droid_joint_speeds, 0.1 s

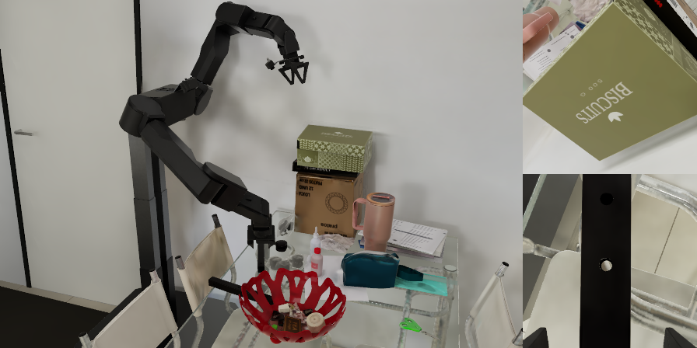R joints -61 19 105 -61 -30 46 8, 396 -49 34, -16 44 -88, 94 35 0, 57. L joints -25 -162 34 83 14 -65 36, 456 197 634, 29 -1 -96, -64 74 -20, 99. Camera 975 -1678 961, -31 89 -34, 94 33 0

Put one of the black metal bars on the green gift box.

[0.06, -0.08, 0.02, 0.13, 0.08, -0.04, -0.11, 0.42, 0.00, 0.00, 0.00, 0.00, 0.00, 0.00, 0.00, 0.01]
